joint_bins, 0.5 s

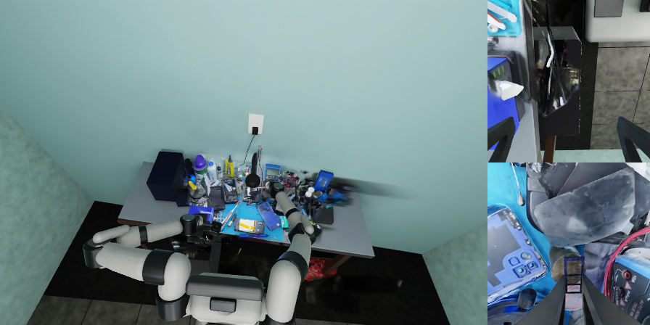R joints -46 19 -46 -58 -29 14 -63, 596 -148 47, 16 11 -98, 98 10 17, 14. L joints -55 72 -76 -141 -7 57 -58, 302 178 138, -1 0 -100, -100 2 1, 89. Camera -100 -36 1203, 63 2 -78, 7 -100 3

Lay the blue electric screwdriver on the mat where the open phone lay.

128 128 128 129 128 127 128 80 128 128 128 128 128 128 128 253
